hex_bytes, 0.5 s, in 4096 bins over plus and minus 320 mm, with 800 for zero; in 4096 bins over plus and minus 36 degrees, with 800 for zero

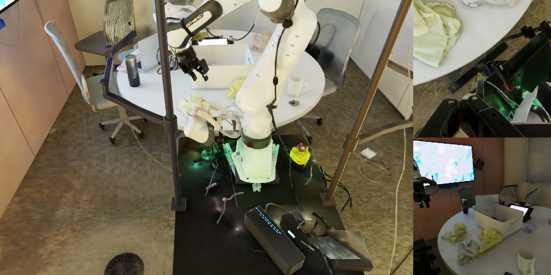R -27 672 1202, 43 90 7, 75 -31 -58, 65. Camera 955, 0 64 76, 100 0 0

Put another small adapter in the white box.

554ACC7549D7B2828D3E5
